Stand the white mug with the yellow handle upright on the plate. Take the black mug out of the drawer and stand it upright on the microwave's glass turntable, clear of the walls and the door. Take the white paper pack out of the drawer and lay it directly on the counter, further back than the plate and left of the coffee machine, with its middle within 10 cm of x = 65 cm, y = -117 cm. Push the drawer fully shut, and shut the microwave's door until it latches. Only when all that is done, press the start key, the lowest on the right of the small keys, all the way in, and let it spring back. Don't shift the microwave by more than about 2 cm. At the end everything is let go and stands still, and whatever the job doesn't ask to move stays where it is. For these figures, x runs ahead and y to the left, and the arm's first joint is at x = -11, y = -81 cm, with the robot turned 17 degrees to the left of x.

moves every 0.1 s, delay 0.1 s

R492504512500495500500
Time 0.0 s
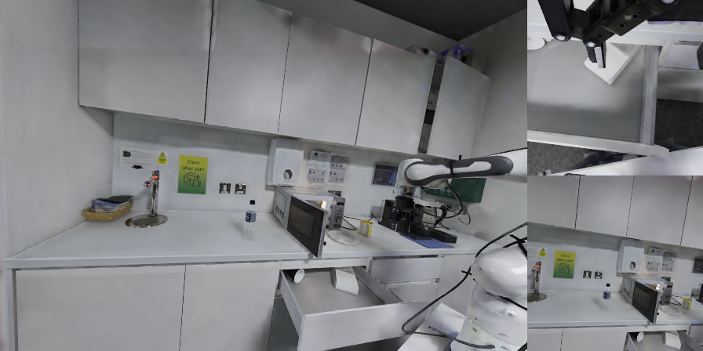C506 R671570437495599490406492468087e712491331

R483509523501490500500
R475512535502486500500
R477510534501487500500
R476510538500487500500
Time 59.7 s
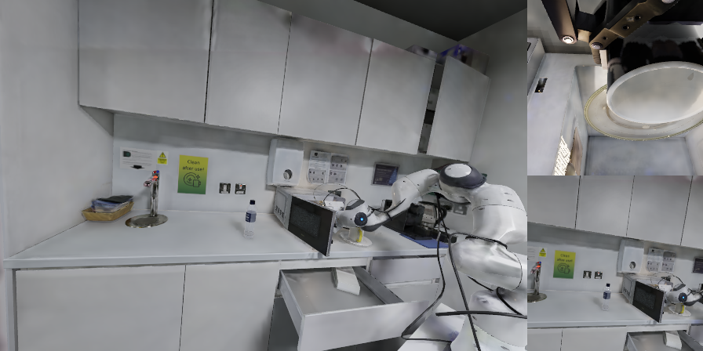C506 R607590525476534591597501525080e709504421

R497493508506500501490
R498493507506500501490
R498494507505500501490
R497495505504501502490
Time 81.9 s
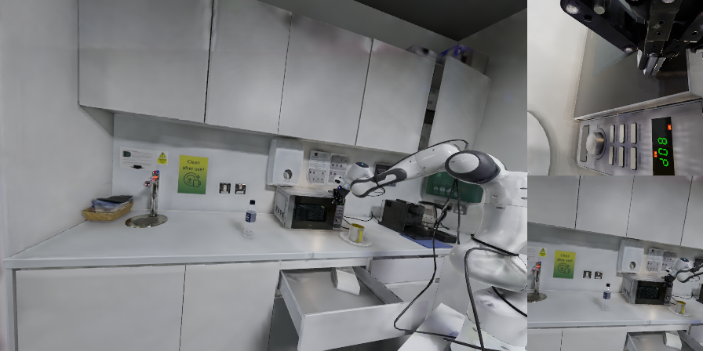C506 R632564536489582557520557421000e690487397

R497497520
R497497521501501502500
R497497522
R498497520
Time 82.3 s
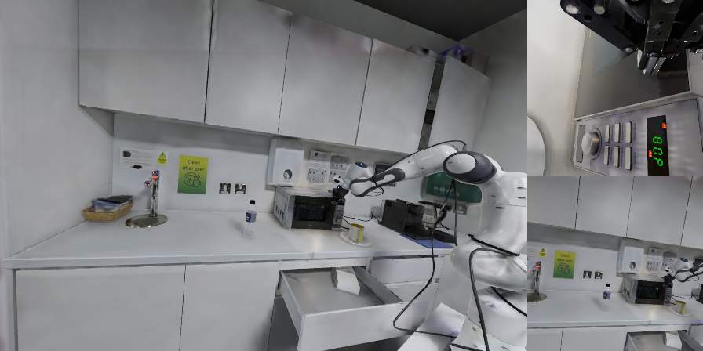C506 R632564538489582557519558421000e690488399

R498497518
R499498515
R499497513
R499497513
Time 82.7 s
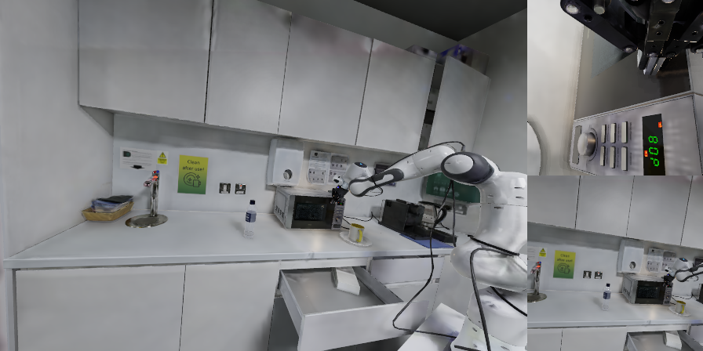C506 R632564539489582556519557420000e690488400

R499497513
R499497513
R499497513
R499497513
R499497513
R499497513
R499497513
R499497513
R499497513
R505497500
R511496486
R514496480
R525497471500500500500
R533498464498501499500
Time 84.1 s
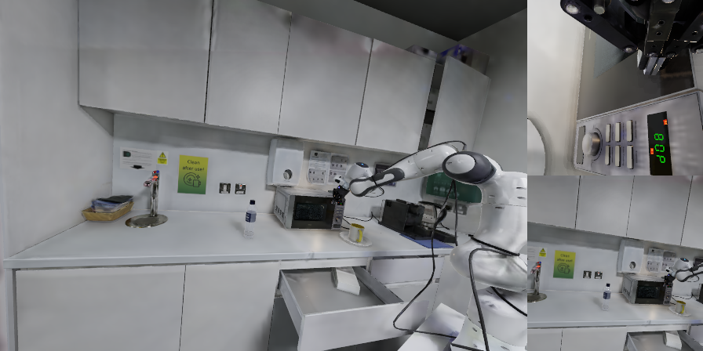C506 R634565536487582555517557419000e690487396

R535499462497502498500
R541502466495503497500
R546506469492504497500
R550509472489504496500
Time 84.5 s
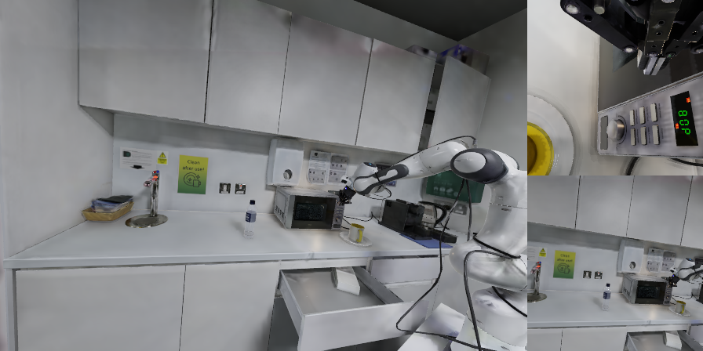C506 R643566528488585551515552416000e688484389

R538506479492503497500
R538505481492503497500
R539507480490503498500
R545509478488504498500
